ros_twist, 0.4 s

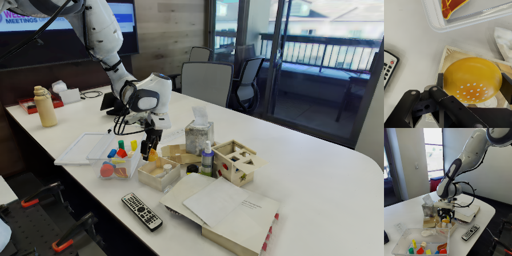R 574 80 122, -11 20 -97, 93 37 -3, 71. Camera 41 -599 649, 69 58 -43, 64 -77 -1

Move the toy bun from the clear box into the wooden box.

twist: {linear: {x: -0.003, y: 0.000, z: -0.013}, angular: {x: 0.01, y: 0.00, z: 0.00}}
gripper: {position: 0.030}
